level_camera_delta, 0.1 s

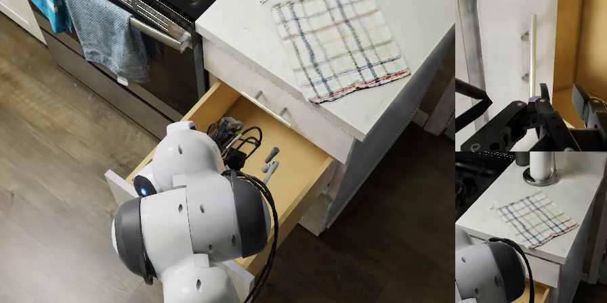R 21 1402 715, 54 54 65, -35 84 -41, 32. Camera 1296, 0 90 43, 100 0 0

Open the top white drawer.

R523511536499497500499
